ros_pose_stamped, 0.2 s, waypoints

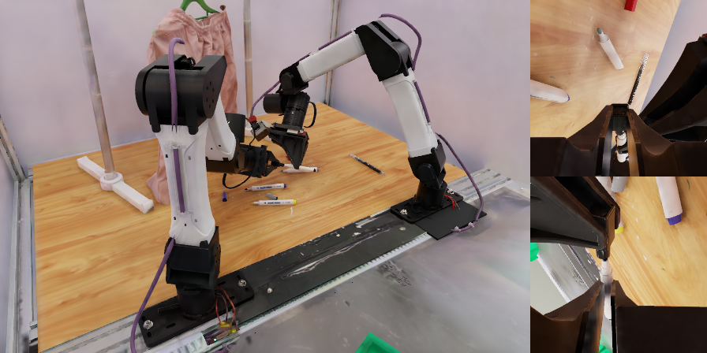R 236 -60 79, -44 57 -69, 44 -53 -72, 8. L 274 -13 76, 52 -72 -47, 29 -37 88, 12. Camera -422 409 532, 74 -43 -52, -50 -86 0
right_pose: {position: {x: 0.2362, y: -0.0604, z: 0.0789}, orientation: {x: -0.867, y: -0.304, z: 0.124, w: 0.375}}
right_gripper: {position: 0.0080}
left_pose: {position: {x: 0.2736, y: -0.0125, z: 0.0758}, orientation: {x: 0.813, y: 0.269, z: 0.154, w: 0.492}}
left_gripper: {position: 0.0125}

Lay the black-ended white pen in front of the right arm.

right_pose: {position: {x: 0.2360, y: -0.0603, z: 0.0782}, orientation: {x: -0.867, y: -0.302, z: 0.126, w: 0.375}}
right_gripper: {position: 0.0000}
left_pose: {position: {x: 0.2693, y: -0.0164, z: 0.0750}, orientation: {x: 0.815, y: 0.264, z: 0.151, w: 0.493}}
left_gripper: {position: 0.0000}
